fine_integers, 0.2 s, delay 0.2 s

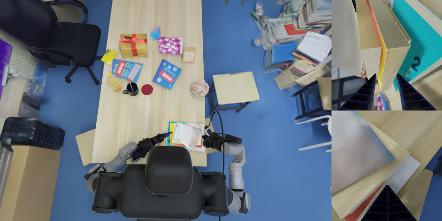R 302 -266 59, 41 48 -77, 67 -74 -11, 0. L 314 -43 56, 44 -85 -30, -13 27 -95, 41. Camera 68 -12 1370, 30 0 -95, 2 -100 0
30190,-26564,5949,-25171,-9131,-8383,0,31383,-4254,5623,-5440,22616,-16637,4096

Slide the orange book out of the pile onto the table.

30144,-26902,6433,-25043,-9152,-8397,0,31390,-4364,5617,-5446,22604,-16660,4109
